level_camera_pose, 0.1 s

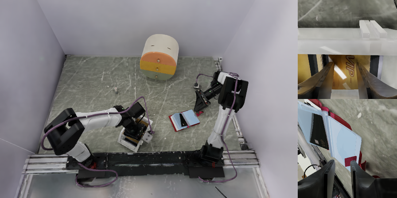R 324 901 474, -73 61 -29, 57 79 22, 23. L -33 906 309, 41 89 -18, -48 5 -88, 28. Camera 938, 4 86 51, 100 -4 0
R581725368427561471557579522023 L492727327541589482452505412028

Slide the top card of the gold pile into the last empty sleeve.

R581725368427561471557579522024 L492727327541589482452504412030
